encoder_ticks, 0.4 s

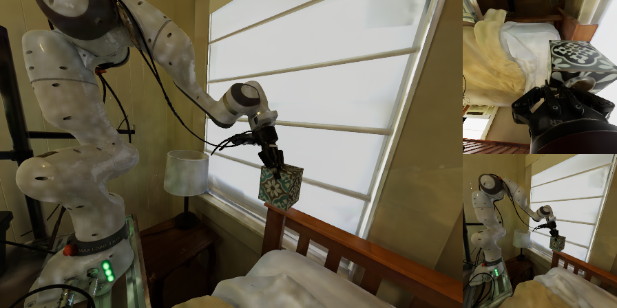R joints -41 -13 24 -131 -31 126 81, 473 -242 286, 1 -51 -86, 99 15 -7, 19. Camera 57 -511 450, 60 77 -22, 80 -60 8
1582,1901,2318,561,1692,3480,2970,19

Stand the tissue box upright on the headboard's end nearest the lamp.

1574,2022,2324,661,1647,3494,2992,0
